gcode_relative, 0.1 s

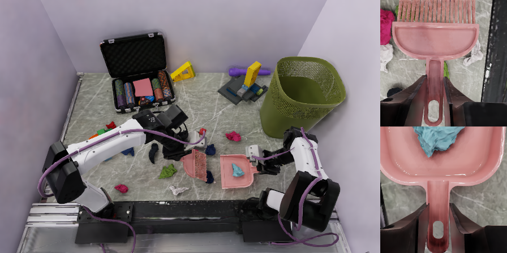R 149 -296 78, 3 54 -84, 100 -3 2, 26. L 172 26 165, -4 -49 -87, -100 3 3, 21. Camera -180 9 947, 52 -3 -85, -2 -100 3

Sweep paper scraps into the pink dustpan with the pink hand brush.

T1 G91 G1 X2.5 Y1.6 Z-5.3 A-1.2 B-0.5 C0.4 S0.0
T2 G91 G1 X-7.2 Y4.0 Z-3.6 A0.8 B-0.1 C0.5 S0.0
